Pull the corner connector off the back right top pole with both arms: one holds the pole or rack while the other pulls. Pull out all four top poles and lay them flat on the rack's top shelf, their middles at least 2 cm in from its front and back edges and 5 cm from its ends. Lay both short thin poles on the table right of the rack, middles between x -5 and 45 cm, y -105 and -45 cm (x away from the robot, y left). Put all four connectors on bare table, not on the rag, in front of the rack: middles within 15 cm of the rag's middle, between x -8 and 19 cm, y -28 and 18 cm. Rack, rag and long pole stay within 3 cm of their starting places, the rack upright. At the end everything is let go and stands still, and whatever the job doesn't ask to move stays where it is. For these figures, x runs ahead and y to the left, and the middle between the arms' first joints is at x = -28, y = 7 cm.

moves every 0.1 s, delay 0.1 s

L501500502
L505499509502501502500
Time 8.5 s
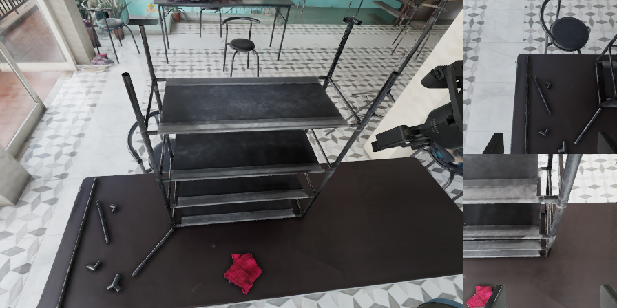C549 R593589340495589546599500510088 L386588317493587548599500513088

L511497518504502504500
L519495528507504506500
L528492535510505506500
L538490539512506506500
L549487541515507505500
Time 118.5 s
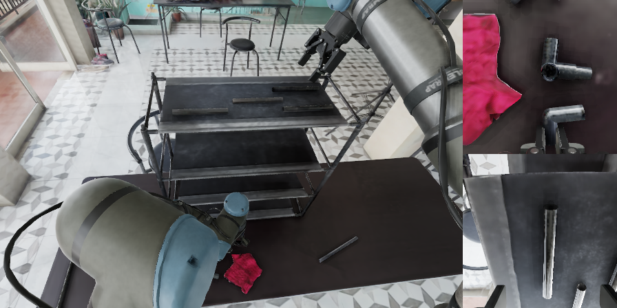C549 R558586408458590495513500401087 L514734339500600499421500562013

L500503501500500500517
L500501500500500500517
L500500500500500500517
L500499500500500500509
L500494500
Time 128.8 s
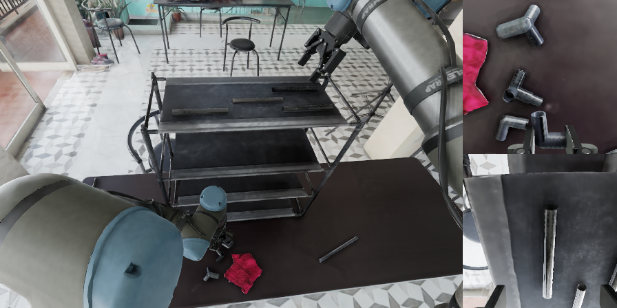C549 R558586408458590495513500401087 L504723337500600500406500535032

L625514465500503500490
L598511463
L561507472500502500490
L527504486
L506502496
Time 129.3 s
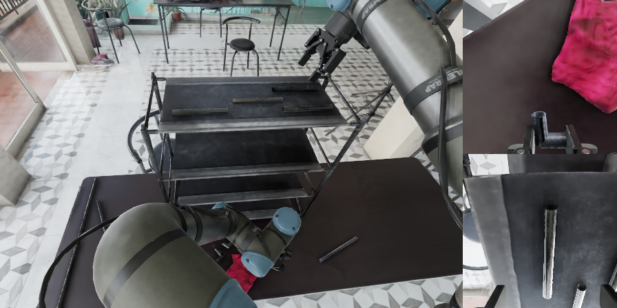C549 R558586408458590495513500401087 L549727324500600500408500539032

hold
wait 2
L500506500
L500511500
L500515500
L500514500
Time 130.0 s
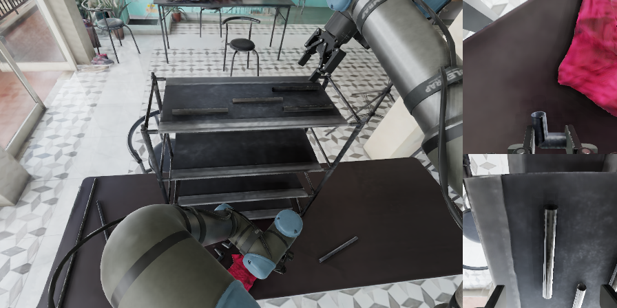C549 R558586408458590495513500401087 L550730323500600500408500540032

L500513500
L501512500
L501509501
L501506501
L500503500500500500518
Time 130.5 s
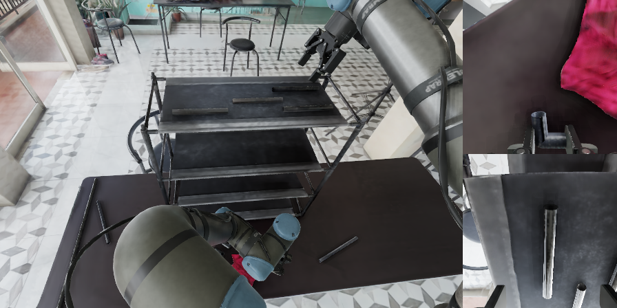C549 R558586408458590495513500401087 L550735323500600500408500540032

L500501500500500500518
L500500500500500500518
L500500500500500500511
L500494500
L500489500
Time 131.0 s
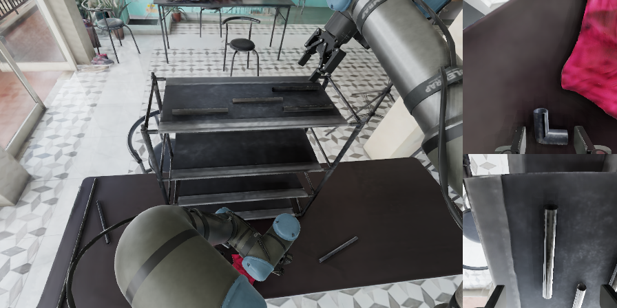C549 R558586408458590495513500401087 L550735323500600500408500540050

L500485500
L500485500
L500485500
L500484500
L500484500
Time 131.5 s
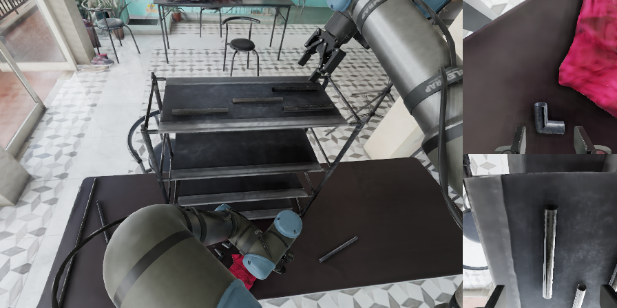C549 R558586408458590495513500401087 L550730323500600500408500540050

L500484500
L500490500
L500495500
hold
hold
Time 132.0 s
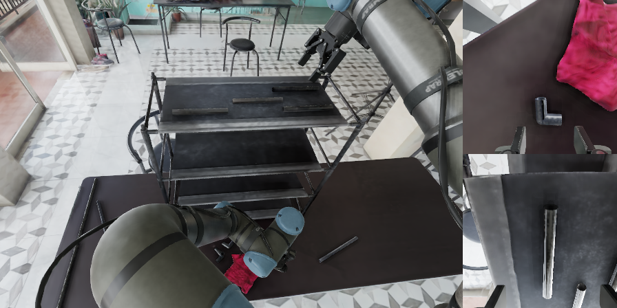C549 R558586408458590495513500401087 L550725323500600500408500540050

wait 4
L492499506500499500500
L468499519501496499500
L433497536502492498500
L399496545503487498500
L374493545503485498500
L358492534504483499500
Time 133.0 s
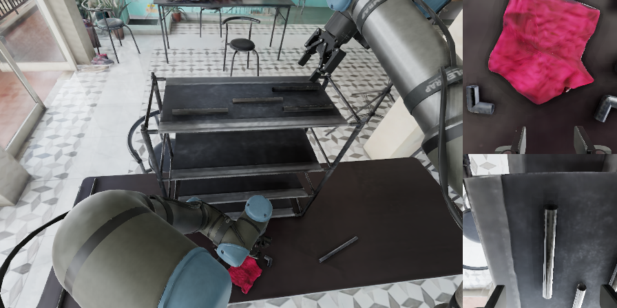C549 R558586408458590495513500401087 L525724335502600503404501529050

L352490519505482499500
L357488500505482500500
L372487486505483500500
L395488477504485501500
L422491476504488501500
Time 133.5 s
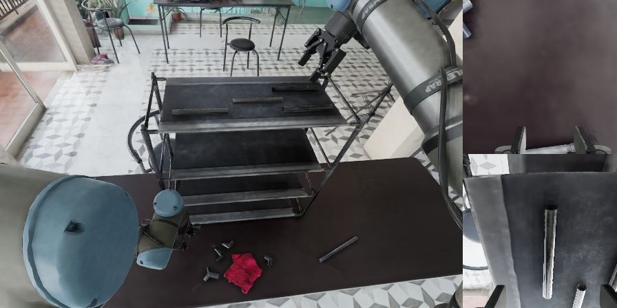C549 R558586408458590495513500401087 L463719339501599510400501502050

L452494482502493501500
L479497492501497500500
L495499499
hold
hold
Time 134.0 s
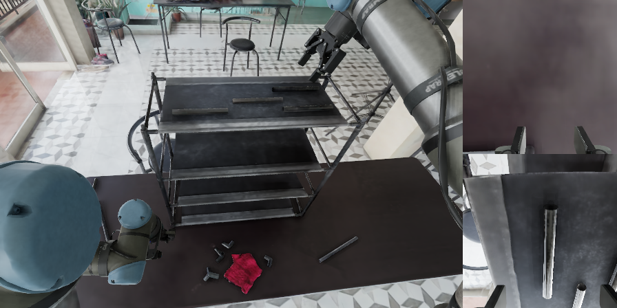C549 R558586408458590495513500401087 L446717334499599513400500494050

hold
L488500510501497500500
L455500533503489500500
L408500558506480501500
L366501568507472502500
L403501543505481502500
L397501531505480502500
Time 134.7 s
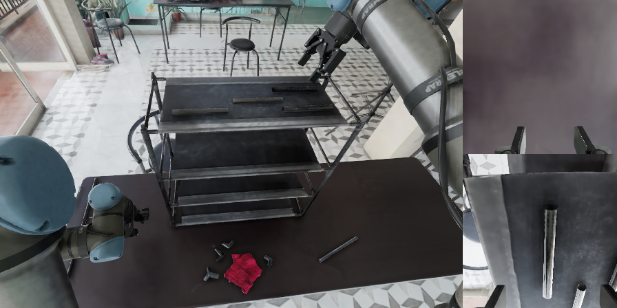C549 R558586408458590495513500401087 L414717353494598519405500470050

L401501520505482502500
L393501519505481502500
L450501506502492501500
L487501501
hold
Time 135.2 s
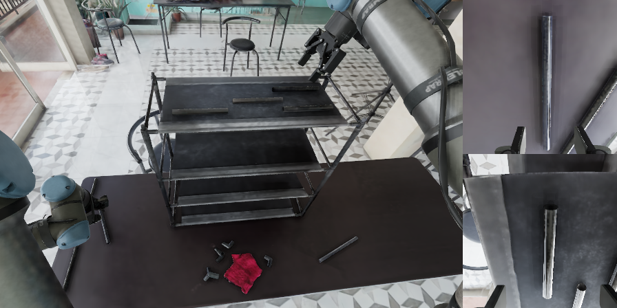C549 R558586408458590495513500401087 L379717360487597523414500449050

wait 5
L502505498500500500491
L503509496500499500491
L504513494500499500491
L504513493
L504514493
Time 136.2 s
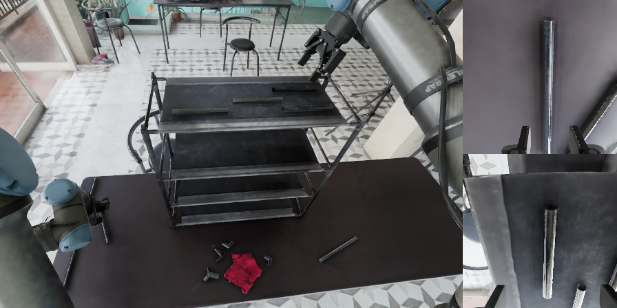C549 R558586408458590495513500401087 L380720359487597523414500449041

L504513493
L503513493
L503513493
L503514494
L502515495
